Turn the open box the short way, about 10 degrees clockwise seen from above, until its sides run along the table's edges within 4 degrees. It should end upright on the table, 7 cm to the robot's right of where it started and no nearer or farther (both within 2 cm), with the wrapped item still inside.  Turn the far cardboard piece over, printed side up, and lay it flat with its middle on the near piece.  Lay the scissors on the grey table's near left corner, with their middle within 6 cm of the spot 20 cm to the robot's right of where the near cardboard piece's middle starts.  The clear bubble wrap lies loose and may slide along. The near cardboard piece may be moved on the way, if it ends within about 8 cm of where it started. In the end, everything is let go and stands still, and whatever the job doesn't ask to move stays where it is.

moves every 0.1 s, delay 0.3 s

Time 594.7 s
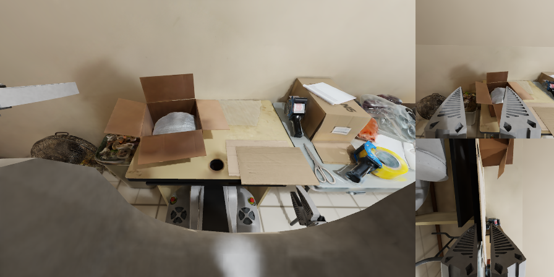C546 R586639314502506600504400506035e569567177 L426539316500535594600498501119e441551172 E500545

R498504499502499497500
R498503500502500498500
R499502500
hold
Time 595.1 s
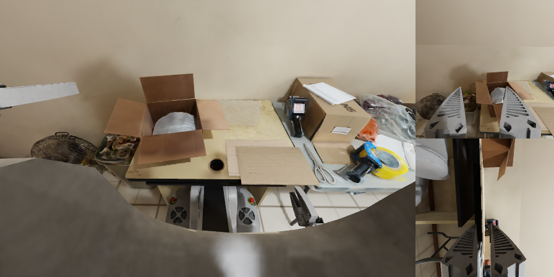C546 R585640314501503600500400503035e568569179 L426539316500535594600498501119e441551172 E500545

hold
hold
R499501503500500500492
R499500506500500500492
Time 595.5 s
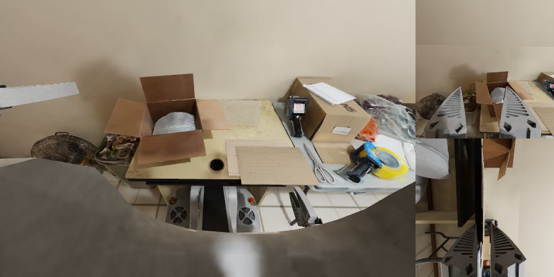C546 R585640314501502600499400502035e568570180 L426539316500535594600498501119e441551172 E500545

R500500508
R500500508
R500500507
R500500506
R500500505
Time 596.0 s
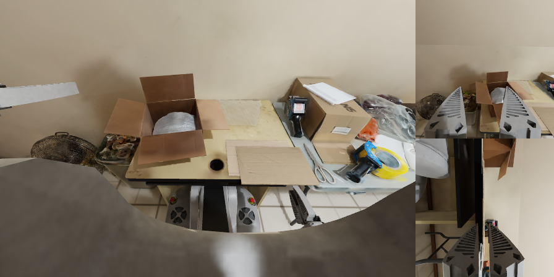C546 R585641317502502600499400502026e568571181 L426539316500535594600498501119e441551172 E500545

R500499505500500500492
R500499505500500501492
R500500505
R500500505
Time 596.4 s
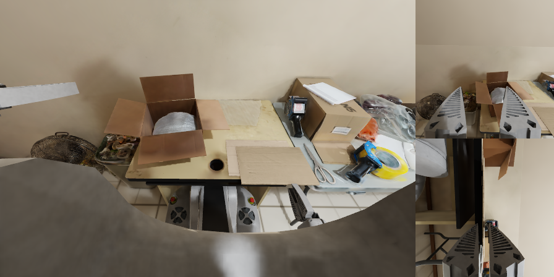C546 R585641319502502600499400502022e568572182 L426539316500535594600498501119e441551172 E500545

R499500504
R499500503
R499499503
R500499504
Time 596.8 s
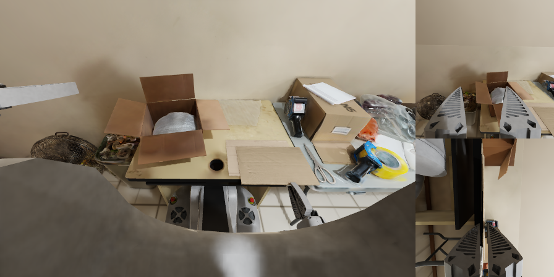C546 R585641320502502600499400502018e568573182 L426539316500535594600498501119e441551172 E500545

R500500504
R500500504
R500500503
R500500503
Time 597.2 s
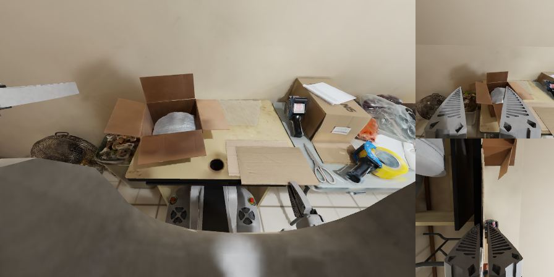C546 R585640321502502600499400502018e568574182 L426539316500535594600498501119e441551172 E500545

R500500503
R500500504
R500500503
R500500502500499500482
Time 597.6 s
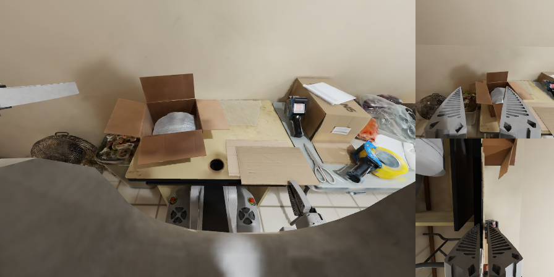C546 R585641322502502600499400502018e568574183 L426539316500535594600498501119e441551172 E500545

R500500501500499500482
Re495501500
Re494501500
hold
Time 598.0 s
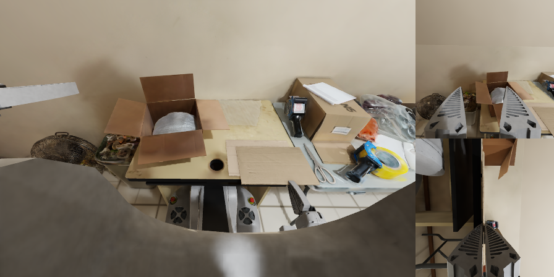C546 R585640323501501600499400501003e568575183 L426539316500535594600498501119e441551172 E500545

hold
hold
hold
hold
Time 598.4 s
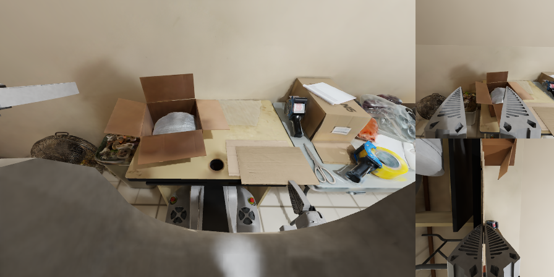C546 R585640323501502600500400502003e568575184 L426539316500535594600498501119e441551172 E500545

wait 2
R500496499
R500492500
R499488499500500506498
R499486498500499512498
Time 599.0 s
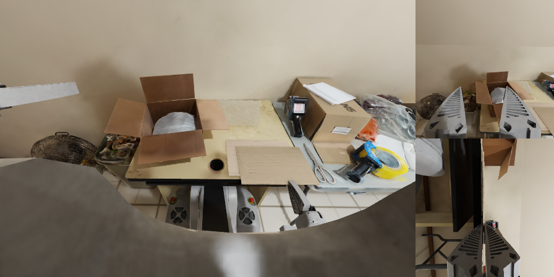C546 R585640324501501600499400501003e568574183 L426539316500535594600498501119e441551172 E500545

R499487498499498512498
R498487498499498512498
R498486498500498514498
R497488498500498512498
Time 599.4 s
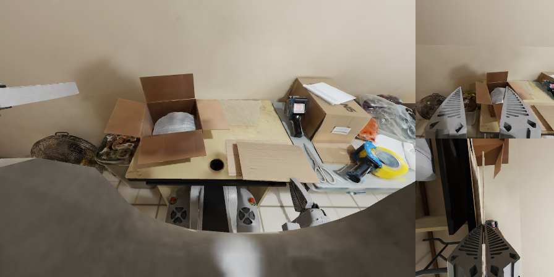C546 R585635324500502600511401502003e569572182 L426539316500535594600498501119e441551172 E500545

R496488498499498512498
R497486498499498514498
R497488498499498512498
R495488498499498512498
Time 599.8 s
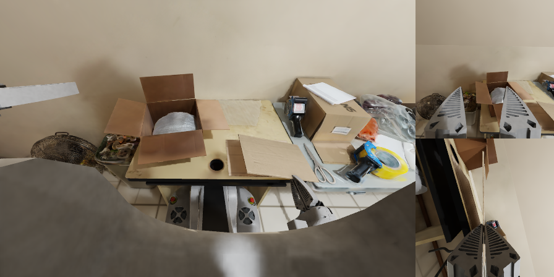C546 R585629324497502600532405503003e573569179 L426539316500535594600498501119e441551172 E500545

R495486498499498515498
R496489498499498512498
R495489498499498512498
R494487498499499515498
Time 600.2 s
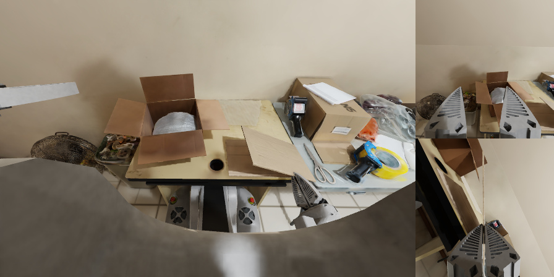C546 R583625324495502600548412504003e575567178 L426539316500535594600498501119e441551172 E500545

R495490498499499511498
R494491498499498512498e512492497
R493488499498498516498e514490497
R491492498499498511498
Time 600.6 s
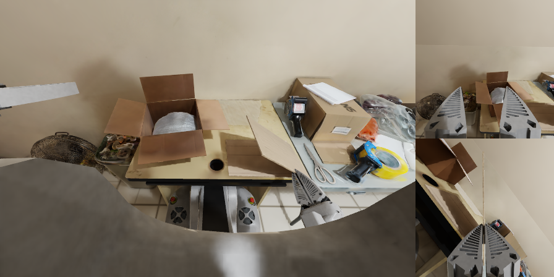C546 R582621323493502600562421506003e578565177 L426539316500535594600498501119e441551172 E500545

R491492498499499512498
R492490498498499517498
R489488498498498518498
R488490498497498518498
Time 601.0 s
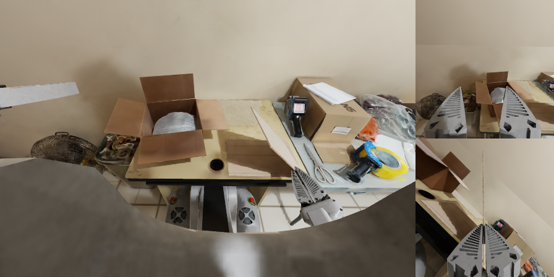C546 R580617324491501600575434507003e581562176 L426539316500535594600498501119e441551172 E500545

R487491498497498519498
R487492497498498519498
R487493498498499519498
R488494498497499519498
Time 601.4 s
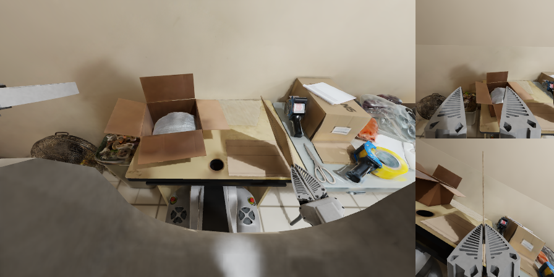C546 R576612324489502599591460511003e584560175 L426539316500535594600498501119e441551172 E500545

R487495498497499519498
R487497498497499518498
R487498498497500518498
R487499498497500519498
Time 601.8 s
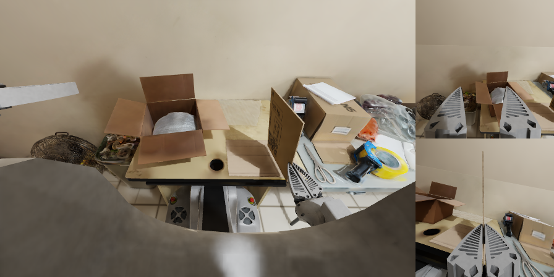C546 R572610323488502599598483512003e587558175 L426539316500535594600498501119e441551172 E500545

R488500499498500519498
R488500500498500518498
R489503500498501518498
R489503500498501519498
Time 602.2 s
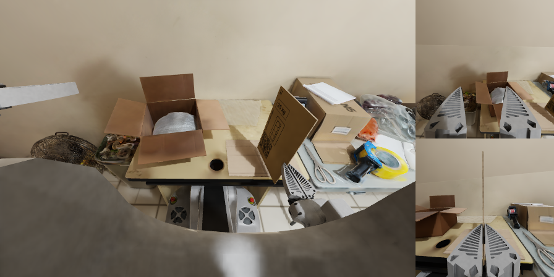C546 R567610323487502599599511512003e588558175 L426539316500535594600498501119e441551172 E500545

R490505501498501519498
R489506500498501518498
R490508500498501518498
R491509501498501519498
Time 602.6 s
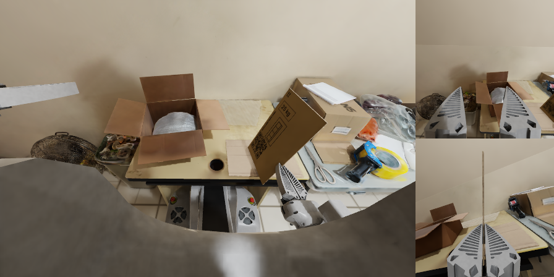C546 R562613323489502599591540510003e589560177 L426539316500535594600498501119e441551172 E500545

R491510501498501519498
R491510500498502518498
R492511500498502517498
R494512501499502517498
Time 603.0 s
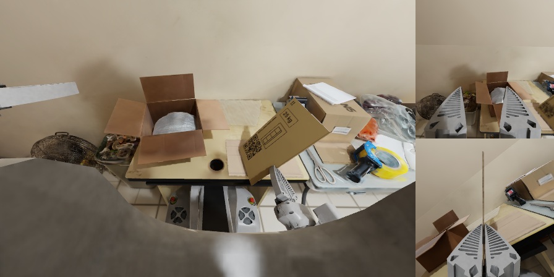C546 R559616323490502599579561507003e589562178 L426539316500535594600498501119e441551172 E500545

R496508501499502511498
R496508501499502511498
R496512500499502515498
R496509500499501512498
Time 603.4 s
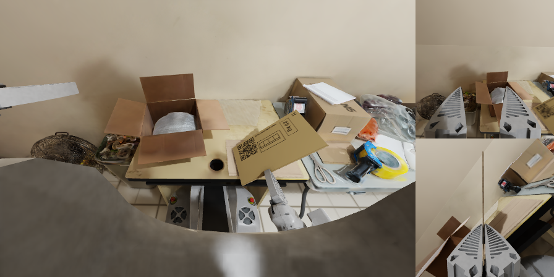C546 R556620323492502600565576504003e587566180 L426539316500535594600498501119e441551172 E500545

R495511500499501511498
R494514499499502515498
R494512500499502512498
R495511500499501511498
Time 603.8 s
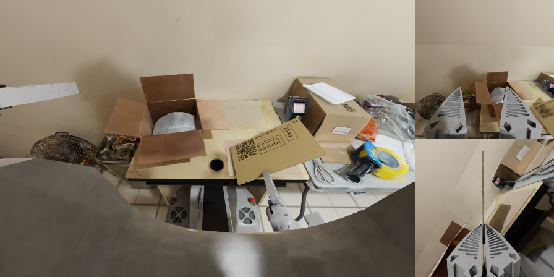C546 R556624323494501600550587502003e585568181 L426539316500535594600498501119e441551172 E500545

R496513500499501513498
R495512500499501512498
R495507500499501507498
R496507499499501507498
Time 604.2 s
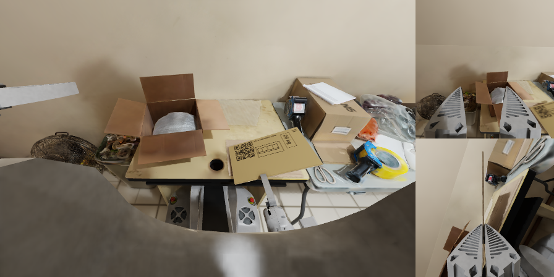C546 R555629323497501600534594500003e582570182 L426539316500535594600498501119e441551172 E500545

R497510499499501509498
R496510499499501509498
R497509500499501509498
R497507500500500507498
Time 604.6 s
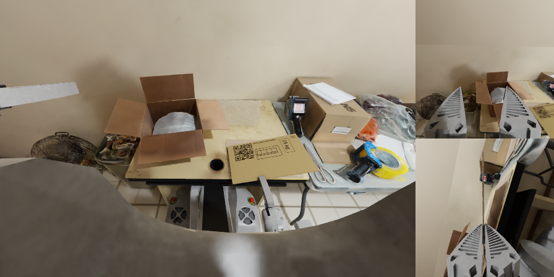C546 R554632323499501600522598499003e580572182 L426539316500535594600498501119e441551172 E500545

R497506500500500506498
R499507500499501506498
R499506500499501506498
R500505500500501505498
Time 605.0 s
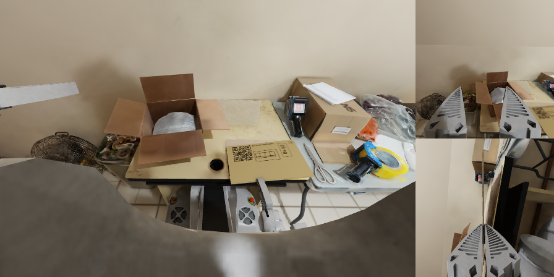C546 R553634323499501600514599499003e578573183 L426539316500535594600498501119e441551172 E500545

R500505500500501505498
R499505500500500505498
R499504500500500504498
R500504500500500503498
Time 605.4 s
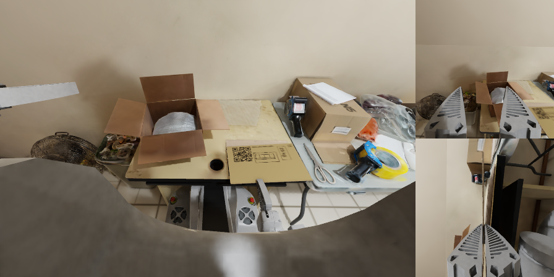C546 R553637323500501600506600499003e577574183 L426539316500535594600498501119e441551172 E500545

R500504500500501503498
R499504500499501504498
R499504500
R499503500
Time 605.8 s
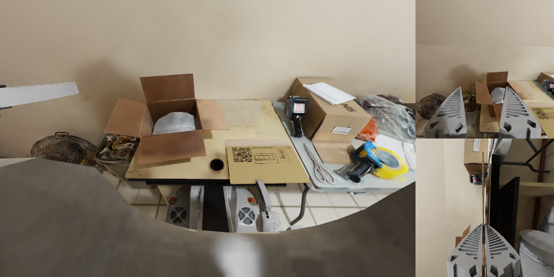C546 R553638323501501600503600499003e576574184 L426539316500535594600498501119e441551172 E500545

R499504500
R500504500
R500503500
R500503499
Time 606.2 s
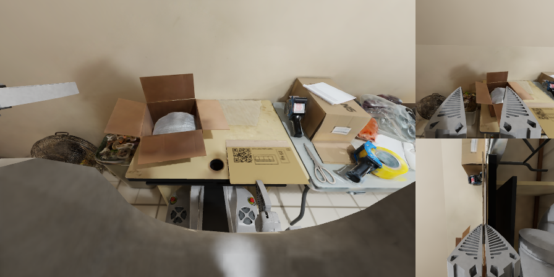C546 R553639323501502600501600498003e576575184 L426539316500535594600498501119e441551172 E500545

R500504499
R500504500
R500503500
R500502500
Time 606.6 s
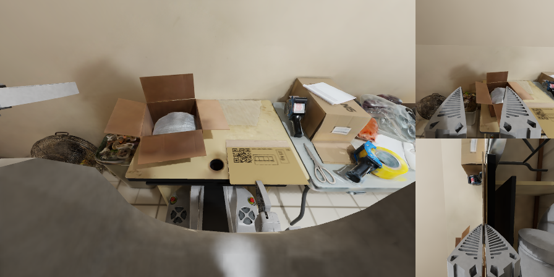C546 R553639323501501600501600498003e575575184 L426539316500535594600498501119e441551172 E500545

R500502500
R500502500
hold
hold
hold
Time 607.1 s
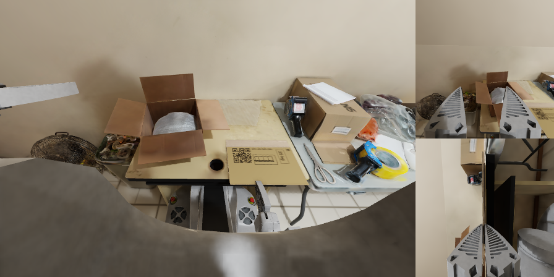C546 R553640323501502600500600498003e575576185 L426539316500535594600498501119e441551172 E500545

R500501500500500500522
R500501500500500500522
R500500500500500500516
hold
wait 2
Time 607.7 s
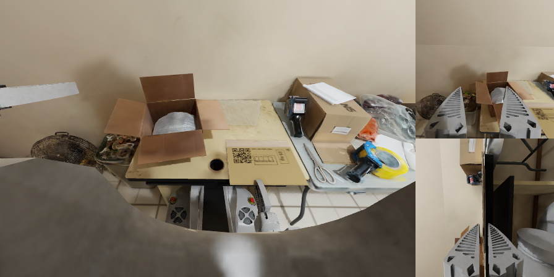C546 R553640323501502600500600498023e575576185 L426539316500535594600498501119e441551172 E500545

hold
R500499496500500500513
R500499493500500500513
R500500491500500500507
R500500491
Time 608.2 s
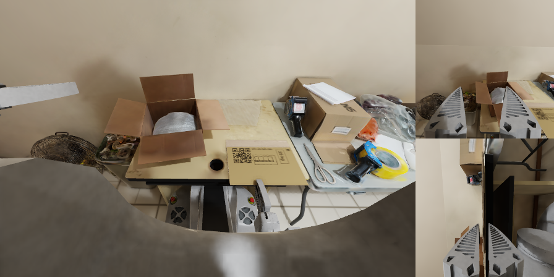C546 R553640323501502600500600498029e575575184 L426539316500535594600498501119e441551172 E500545

R499501492
R499502492
R499501492
R499501493
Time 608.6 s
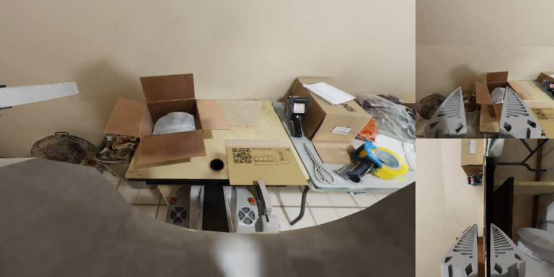C546 R553640320501501600500600499035e575574183 L426539316500535594600498501119e441551172 E500545

R499501494
R499501494
R500501494
R500501494
